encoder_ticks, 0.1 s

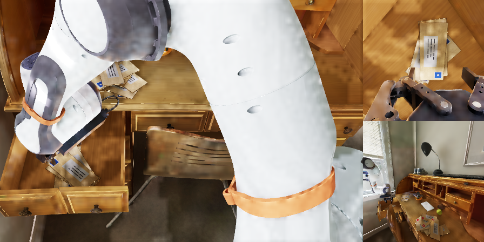R joints 26 45 5 -116 -9 161 2, 486 305 -64, 0 1 -100, -57 82 0, 88. Camera -70 233 713, 58 -29 -76, -32 -94 11
2346,2558,2107,723,1950,3880,2074,88

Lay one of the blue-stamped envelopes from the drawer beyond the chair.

2354,2607,2097,739,1946,3918,2078,88
